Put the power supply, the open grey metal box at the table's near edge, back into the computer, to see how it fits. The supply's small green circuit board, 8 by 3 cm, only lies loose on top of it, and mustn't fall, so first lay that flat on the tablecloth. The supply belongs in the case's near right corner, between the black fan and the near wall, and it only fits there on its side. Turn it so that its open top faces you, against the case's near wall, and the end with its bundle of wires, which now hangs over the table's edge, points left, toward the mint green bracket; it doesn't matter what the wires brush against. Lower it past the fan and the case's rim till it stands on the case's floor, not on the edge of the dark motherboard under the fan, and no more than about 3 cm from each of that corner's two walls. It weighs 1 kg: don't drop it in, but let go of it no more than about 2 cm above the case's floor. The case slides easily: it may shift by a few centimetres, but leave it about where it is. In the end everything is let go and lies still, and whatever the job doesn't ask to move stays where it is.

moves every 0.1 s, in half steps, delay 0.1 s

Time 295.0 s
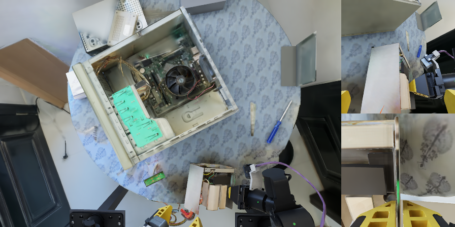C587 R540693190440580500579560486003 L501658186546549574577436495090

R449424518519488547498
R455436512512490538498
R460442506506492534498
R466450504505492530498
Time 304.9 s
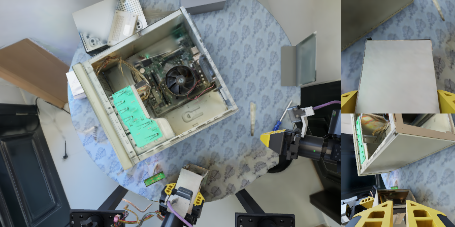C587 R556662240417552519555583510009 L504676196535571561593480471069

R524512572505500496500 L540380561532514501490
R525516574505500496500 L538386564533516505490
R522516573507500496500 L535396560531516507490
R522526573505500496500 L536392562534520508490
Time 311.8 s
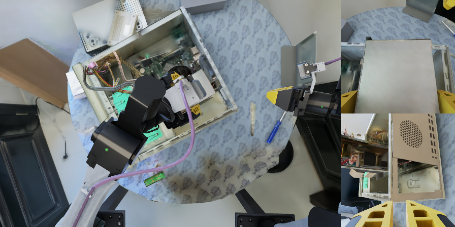C587 R559660268413542526548584525009 L504644268562567540552502415069

R502510499 L529530464469514487490
R501510498 L527530465469514487490
R501510498 L527530466469514487490
R501510498 L525530467471514488490
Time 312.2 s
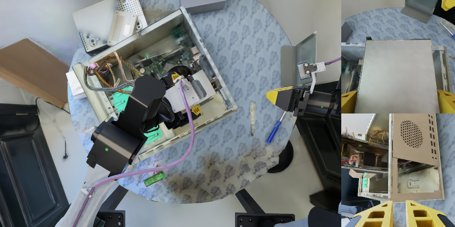C587 R559660268413542526548583526009 L505644267563567539552500415069

R502510499 L522526468474512491490
R502510499 L516514472481512493490
R502510499 L513500475489510493490
R502510501 L511488480495508491490
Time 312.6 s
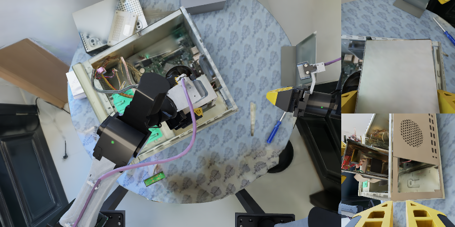C587 R559660267413543525548584526009 L506650265565570530550491414069

R501510502 L509486487498506492490
R501508502 L505488490500504494490
R501508502 L502488493
R501508502 L501490496
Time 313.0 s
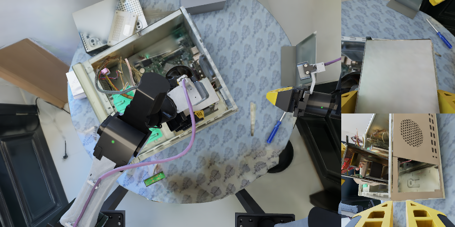C587 R559660267413543525548584526009 L507649264568569527548487413069

R501506502 L499492498
R502504501 L499492498
R500502500 L499490498
L497486497
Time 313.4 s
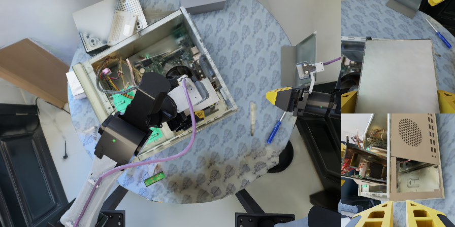C587 R559661267413543525548584525009 L508650264568569526547486413069

L499482496
L499482496
L497482497
L497482497
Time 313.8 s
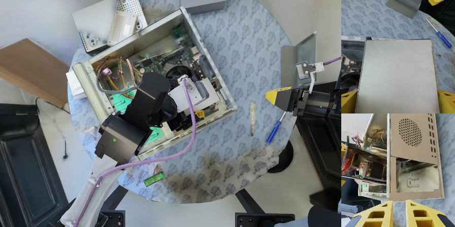C587 R559661267413543525548584525009 L508650264568569526547486413069

L498488499
L499494498
hold
L501506502
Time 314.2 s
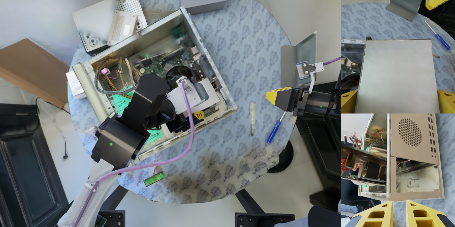C587 R559661267413543525548584525009 L507648263569567527547487413069

L499506502
L501506502
L501506502
L501506502
L499506502
L501506502
L501506502
L502514501
L505522503
L509538501499500502490
L511542501
